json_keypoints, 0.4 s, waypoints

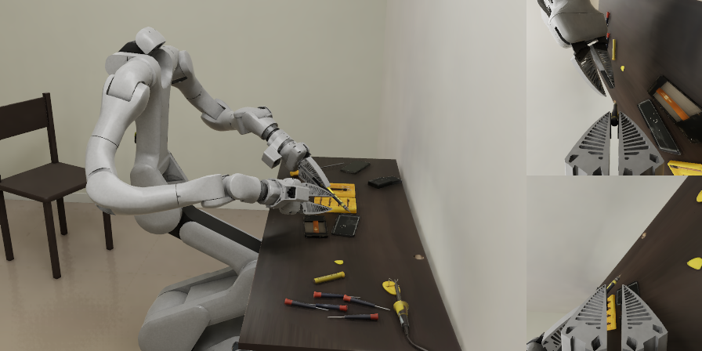R 555 -148 140, 75 57 -33, -4 -47 -88, 30. L 546 -63 158, 69 -53 -49, -28 42 -86, 15. Camera 533 -1767 811, -10 93 -34, 99 10 0
{"right": {"points": [465.0, -216.5, 180.2, 556.3, -136.6, 162.5, 554.5, -160.2, 118.1]}, "left": {"points": [462.6, 1.2, 216.1, 541.0, -55.2, 142.7, 550.8, -70.0, 172.9]}}

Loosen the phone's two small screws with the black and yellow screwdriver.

{"right": {"points": [464.2, -197.0, 153.9, 530.8, -97.2, 127.8, 547.2, -131.2, 91.8]}, "left": {"points": [482.2, 54.6, 241.5, 540.4, -3.5, 153.5, 543.2, -17.9, 167.1]}}
